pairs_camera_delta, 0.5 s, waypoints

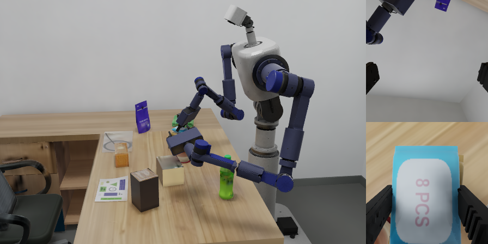R -14 35 2171, -43 73 54, 52 -29 81, 48. L -20 39 1759, -27 -43 86, -92 37 -11, 81. Camera 913, 0 -94 -34

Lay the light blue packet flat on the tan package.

R: position x=+0 y=+5 z=+2 rotation rx=+0.2 ry=+0.1 rz=+0.2 grip=+26 | L: position x=+0 y=+0 z=+0 grip=+1
